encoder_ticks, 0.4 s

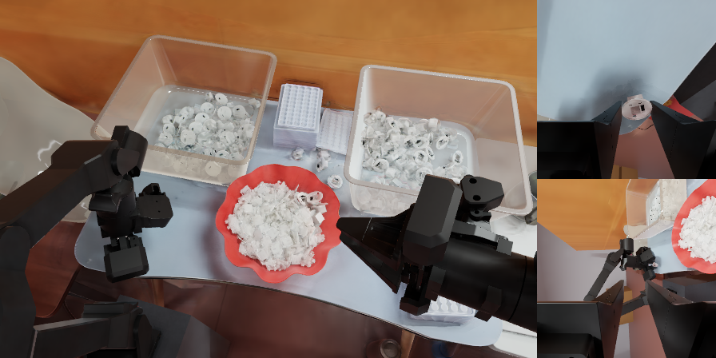R joints 55 66 59 -13 -20 82, 168 34 302, 23 92 -31, -5 -30 -95, 24. L joints 16 79 43 -62 -15 68, 152 399 37, -19 21 -96, -80 -60 3, 31. Camera 27 82 636, 48 13 -87, 26 -97 -1
2675,2794,2721,1905,1817,2982,24,2225,2942,2535,1345,1879,2821,31

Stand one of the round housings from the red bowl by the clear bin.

2675,2794,2721,1905,1817,2982,25,2219,2956,2524,1364,1873,2815,28
